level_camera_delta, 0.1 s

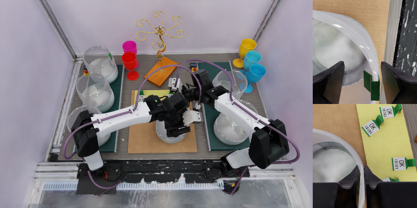R 58 781 450, -82 54 18, 16 -8 98, 7. L 71 805 323, 50 86 0, 5 -3 -100, 54. Camera 955, -2 87 49, 100 2 0

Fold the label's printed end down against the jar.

R501478500499501498493 L499460495506500489499
